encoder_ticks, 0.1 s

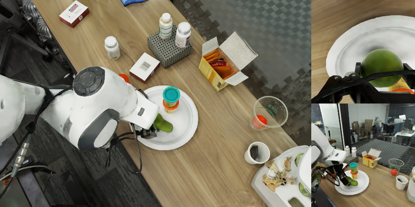R joints 22 24 -20 -132 -16 173 40, 607 18 45, 34 -13 -93, 35 94 0, 61. Camera 468 -210 833, 20 32 -93, 84 -54 0
2301,2323,1817,548,1862,4022,2505,61

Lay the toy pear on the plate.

2321,2338,1801,554,1861,4031,2527,22
